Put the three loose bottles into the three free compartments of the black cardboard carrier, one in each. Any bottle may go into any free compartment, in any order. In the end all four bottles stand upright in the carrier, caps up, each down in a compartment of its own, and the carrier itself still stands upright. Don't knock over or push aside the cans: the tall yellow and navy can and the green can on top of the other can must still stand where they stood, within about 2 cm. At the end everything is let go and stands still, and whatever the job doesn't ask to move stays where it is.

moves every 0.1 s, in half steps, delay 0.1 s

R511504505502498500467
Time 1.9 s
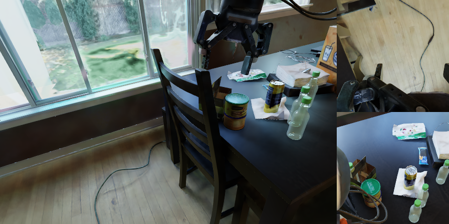C532 R528537340477595478404474489088e606446255

R521506510502498500467
R553516525508494497469
R582524540512492495480
R610532554516488494490
R626536560520486496500
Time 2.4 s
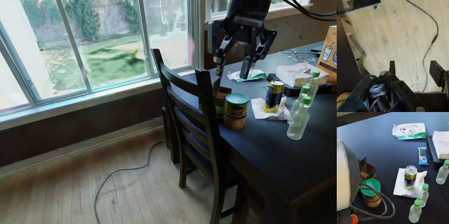C532 R534540343479596480404476486055e606446256

R635538561522484496500
R636536559522484496500
R636536555522484494500
R634536555522484494500
R632536557522484494500
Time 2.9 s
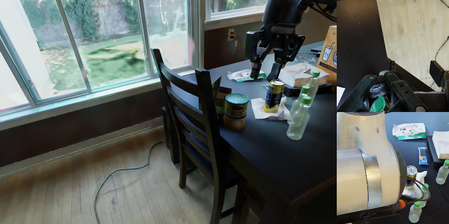C532 R559548355485598488405482475055e608446255

R632536557522482494500
R632536559522482494500
R633538561522482494500
R631542564522482494500
R631544564521482492500
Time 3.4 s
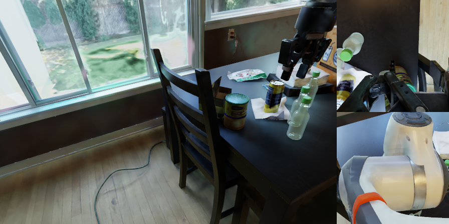C532 R584555366489599500407489464055e609446256

R627546564519482492500
R623548562517484492500
R600554553515486492500
R577560545511488493500
R547554532507492493500
